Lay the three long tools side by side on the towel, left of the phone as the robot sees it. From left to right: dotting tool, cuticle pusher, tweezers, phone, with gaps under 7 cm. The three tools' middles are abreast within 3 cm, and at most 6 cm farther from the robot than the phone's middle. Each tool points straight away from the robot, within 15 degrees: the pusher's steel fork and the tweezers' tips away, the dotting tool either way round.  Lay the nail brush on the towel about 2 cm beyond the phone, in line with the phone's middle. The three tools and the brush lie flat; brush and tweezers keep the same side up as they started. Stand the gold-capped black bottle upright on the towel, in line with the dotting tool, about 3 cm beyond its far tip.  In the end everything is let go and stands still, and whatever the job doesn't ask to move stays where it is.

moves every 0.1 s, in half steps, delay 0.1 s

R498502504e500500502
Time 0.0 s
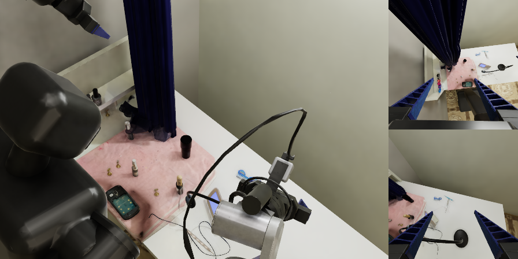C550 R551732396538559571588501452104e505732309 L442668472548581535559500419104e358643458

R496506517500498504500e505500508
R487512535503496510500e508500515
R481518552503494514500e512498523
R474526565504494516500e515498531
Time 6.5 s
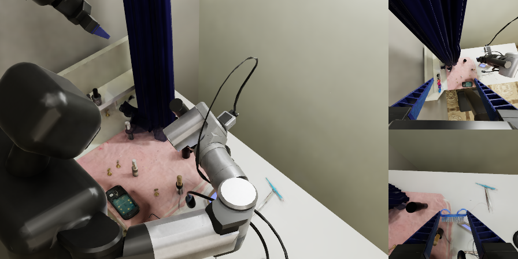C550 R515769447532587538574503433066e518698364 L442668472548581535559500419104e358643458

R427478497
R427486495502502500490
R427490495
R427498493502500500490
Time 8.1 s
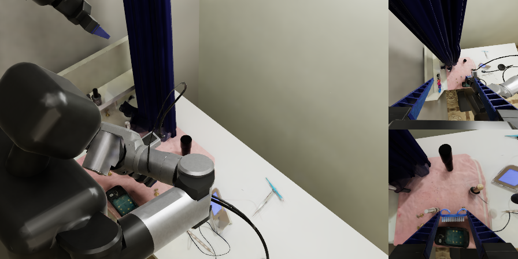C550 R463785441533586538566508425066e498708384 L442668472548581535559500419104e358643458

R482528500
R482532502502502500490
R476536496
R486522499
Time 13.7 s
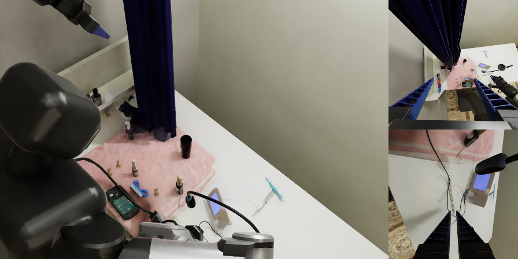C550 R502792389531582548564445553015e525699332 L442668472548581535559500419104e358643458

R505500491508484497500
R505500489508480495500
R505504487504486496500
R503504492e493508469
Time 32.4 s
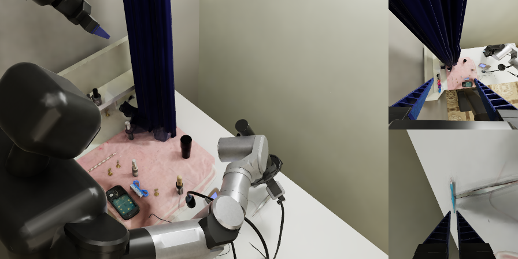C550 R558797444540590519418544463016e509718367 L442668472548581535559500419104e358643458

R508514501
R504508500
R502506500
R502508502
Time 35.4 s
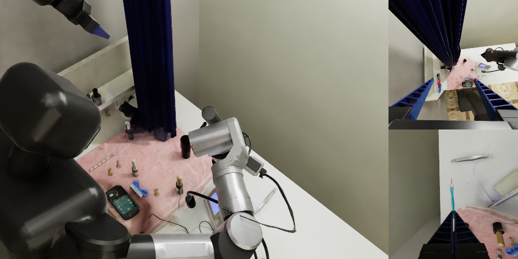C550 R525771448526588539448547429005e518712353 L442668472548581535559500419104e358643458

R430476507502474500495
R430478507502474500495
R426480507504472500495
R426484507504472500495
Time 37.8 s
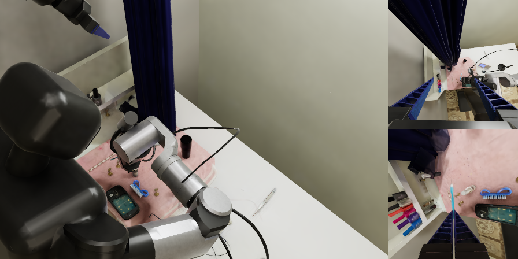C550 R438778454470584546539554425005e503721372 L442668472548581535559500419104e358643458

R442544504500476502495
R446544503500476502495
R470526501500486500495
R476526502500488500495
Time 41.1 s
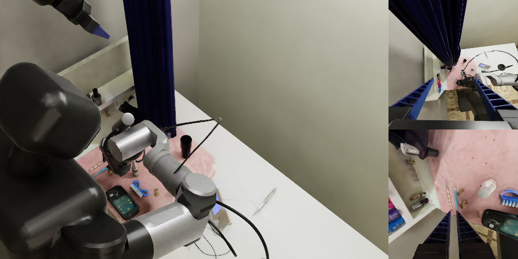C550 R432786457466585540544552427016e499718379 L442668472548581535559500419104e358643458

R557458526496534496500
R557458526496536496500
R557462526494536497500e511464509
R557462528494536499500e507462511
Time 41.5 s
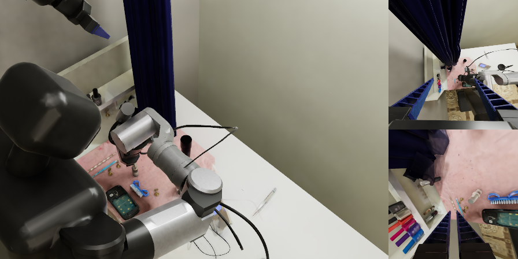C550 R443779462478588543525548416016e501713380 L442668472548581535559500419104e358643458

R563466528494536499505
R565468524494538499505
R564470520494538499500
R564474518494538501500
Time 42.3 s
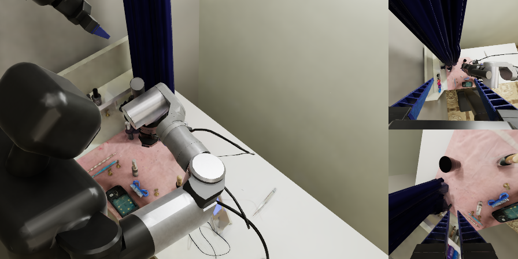C550 R469768469501592539477538411021e503703382 L442668472548581535559500419104e358643458

R570486501494538503500
R572488499494538503500
R572490495494540505500
R574492493494538505500
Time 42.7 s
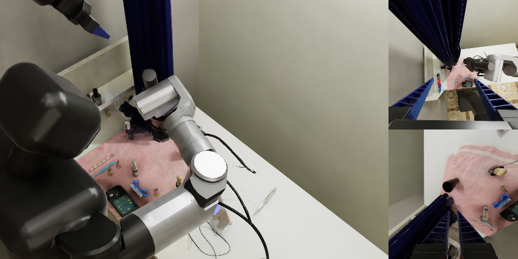C550 R483766468509594533452534419021e504701382 L442668472548581535559500419104e358643458

R573496489494538505500
R573496487495538507500
R573498485495538507500
R575500484495538507500
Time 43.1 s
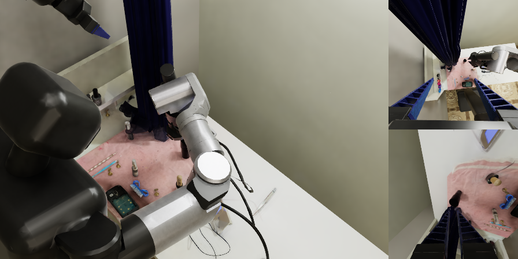C550 R498765466514595526430528434021e506699380 L442668472548581535559500419104e358643458

R570504481497538506500
R570504479497540506500
R568508475497540506500
R568510473497540508500
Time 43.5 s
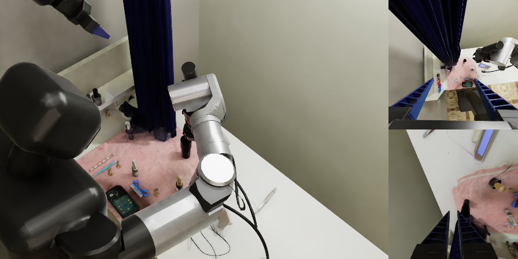C550 R511766462516597520414523455021e508699379 L442668472548581535559500419104e358643458

R565514469497538508500
R563514468499538508500
R561518464499540508500
R558520462499540508500
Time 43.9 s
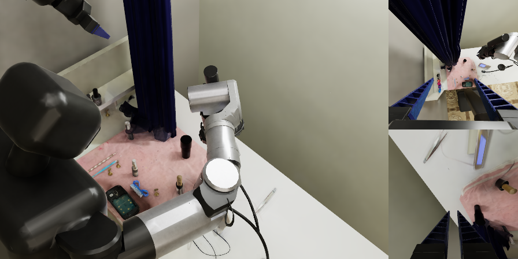C550 R524769455515598514404518480021e510700376 L442668472548581535559500419104e358643458

R554522458499538508500
R554524456499538508500
R550528453501538508500
R548530453501538508500
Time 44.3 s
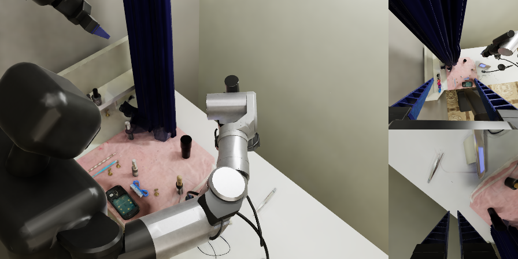C550 R534774447513599510401512508021e513702371 L442668472548581535559500419104e358643458

R543532451503538508500
R541532452503538508500
R541534450503536506500
R540534454503536506500
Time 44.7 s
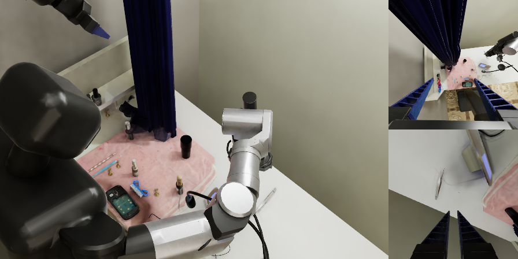C550 R543780437511599508406507534021e516705365 L442668472548581535559500419104e358643458

R525522471502522504500
R522520478502520504500
R524522477504522504500
R525524471502524504500
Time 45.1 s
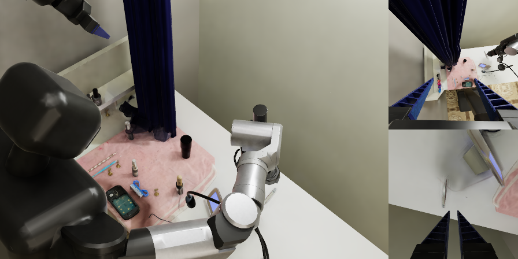C550 R548785431509599508413504550021e517707360 L442668472548581535559500419104e358643458

R516514480502514502500
R513514489502512502500
R511516491502514502500
R509516491502512502500
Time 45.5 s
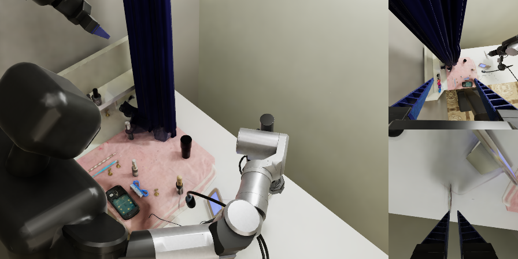C550 R550788429509599509418502558021e518709358 L442668472548581535559500419104e358643458

R507512491502510502500
R509510493500508502500
R509510493500508502500
R506508495502506502500
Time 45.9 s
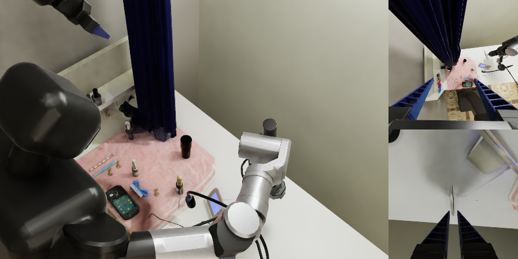C550 R552790427508599508423501563021e518710357 L442668472548581535559500419104e358643458

R506508495502506500500
R508508495502508500500
R504506498
R502502498
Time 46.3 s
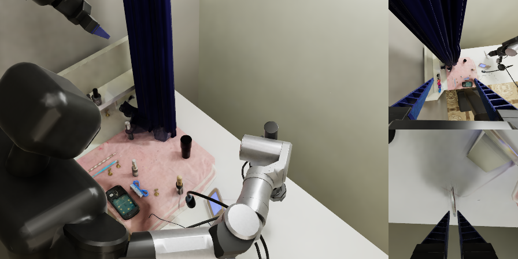C550 R552792426508599509425500567021e518711357 L442668472548581535559500419104e358643458

hold
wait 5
R500516500500496500500
R498528500500492500500
R496532498498492500500
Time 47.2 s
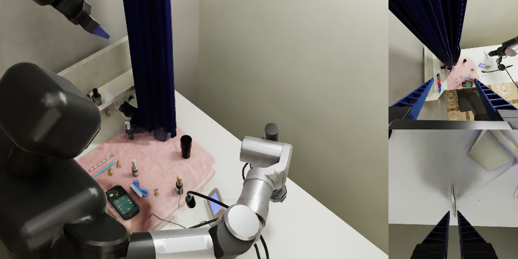C550 R553794427508599510424499565021e517712357 L442668472548581535559500419104e358643458

R498522498
R498518500
R500516500
R500516500
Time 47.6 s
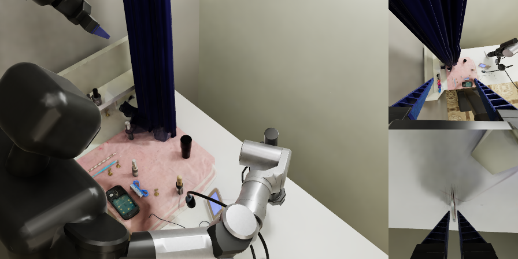C550 R552798427508599510423500564021e516713358 L442668472548581535559500419104e358643458

R500514498
R500512498
R500510498
R500510500
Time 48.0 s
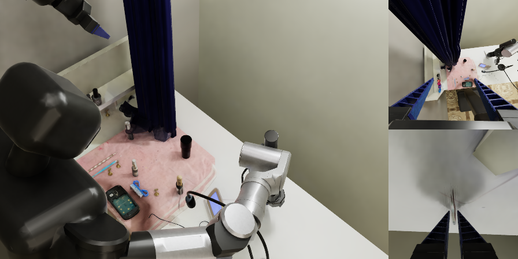C550 R553800427508599510423500564021e515714359 L442668472548581535559500419104e358643458

R500512500
R500510500500498500479
R500504498500498500479
R498502498498498500490
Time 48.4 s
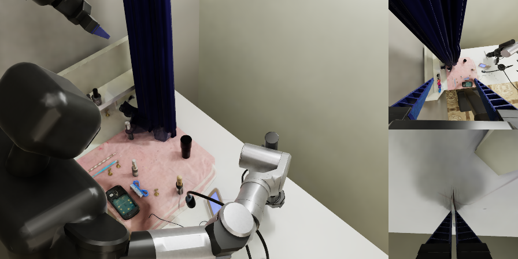C550 R553801427508599510423499564008e515714360 L442668472548581535559500419104e358643458

R498502496498498500493
R498502496498498500493
R498502498498498500493
hold
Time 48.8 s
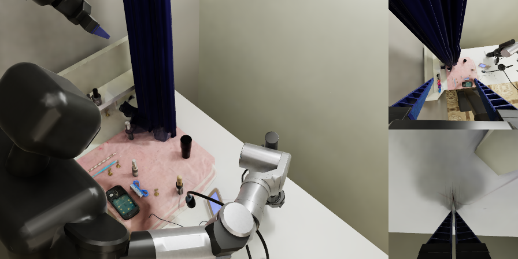C550 R553801427508599510423500564008e515714360 L442668472548581535559500419104e358643458

hold
hold
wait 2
R488480505500490500493
R479458512500482500493
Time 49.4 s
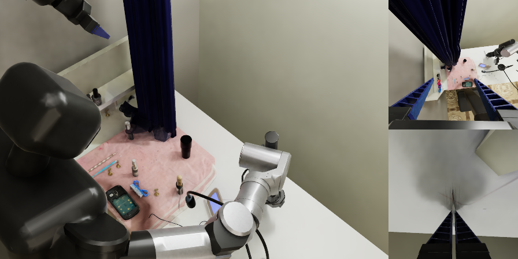C550 R551800427507599509421500562008e515714360 L442668472548581535559500419104e358643458

R471446527502472498493
R461444536504464496493
R455448537504460496493
R457450534502462496493
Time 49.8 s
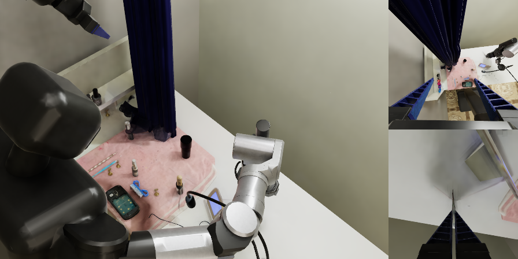C550 R544791432506599511409502541008e517711359 L442668472548581535559500419104e358643458

R457454532501462494493
R455456533503462494493
R453462531503462494493
R455462531503462494493
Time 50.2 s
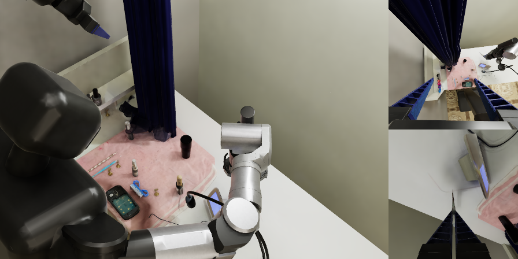C550 R535784436507599512402504518008e518708359 L442668472548581535559500419104e358643458

R452466527503462492493
R452470527503462492493
R452474525503462492493
R450476525505462491493
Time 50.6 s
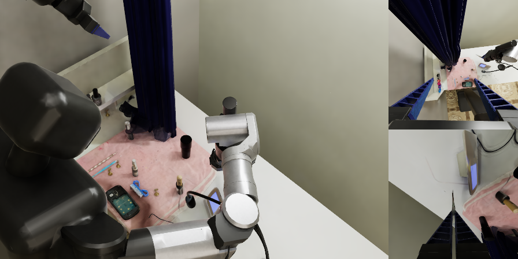C550 R524778442508598516401510488008e517706361 L442668472548581535559500419104e358643458

R446478526505462491493
R448480525505462491493
R446480526507462491493
R446480526507462491493
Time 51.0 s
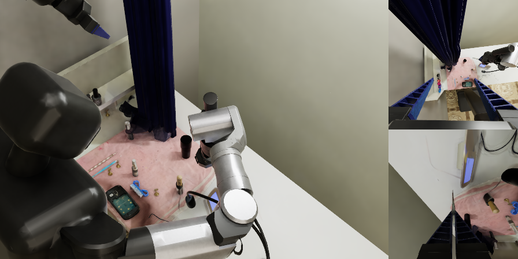C550 R514775445509598520409516462008e517705362 L442668472548581535559500419104e358643458

R444480526507462491493
R444482526507462493493
R442484524507462493493
R440482522509462493493
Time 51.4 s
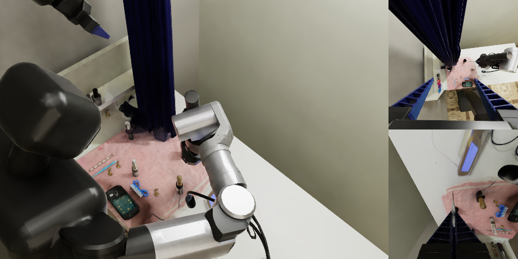C550 R502773449508596526424522439008e516705364 L442668472548581535559500419104e358643458

R440484522509462493493
R440484522509462493493
R438486522510462495493
R438486520510462495493
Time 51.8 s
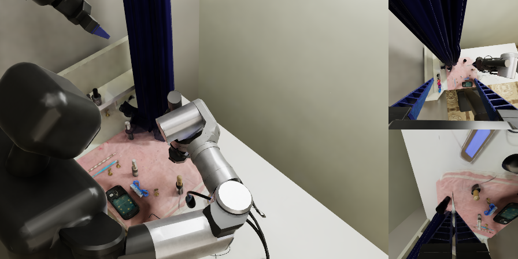C550 R490771453504594533445529422008e515705367 L442668472548581535559500419104e358643458

R438490518510462495493
R436490519510462497493
R438492518508462497493
R437494516508462497493
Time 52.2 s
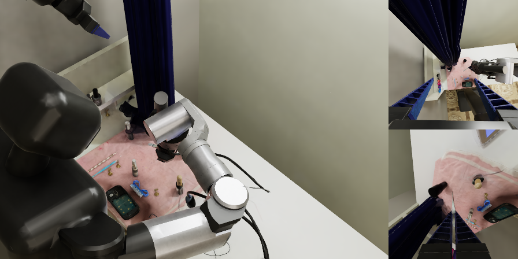C550 R477770455497593537469535411008e513706369 L442668472548581535559500419104e358643458

R437498516508462497493
R439500514508462497493
R439502514506464499493
R441506512506464499493
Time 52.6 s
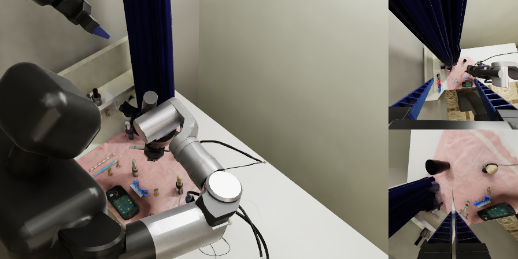C550 R464771457488591539496539408008e510707373 L442668472548581535559500419104e358643458

R441510510506464499493
R441512508504464500493
R442516506504462498493
R446518505504464498493
